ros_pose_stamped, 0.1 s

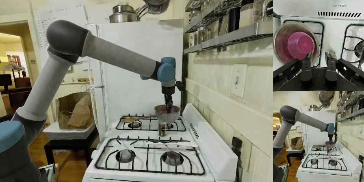R 696 230 149, 8 17 -98, -22 -96 -18, 35. Camera 372 -487 429, 18 96 -21, 98 -19 -4
pose: {position: {x: 0.6955, y: 0.2303, z: 0.1489}, orientation: {x: -0.989, y: 0.116, z: -0.031, w: 0.090}}
gripper: {position: 0.0354}

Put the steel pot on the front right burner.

pose: {position: {x: 0.6994, y: 0.2351, z: 0.1477}, orientation: {x: -0.984, y: 0.154, z: -0.019, w: 0.084}}
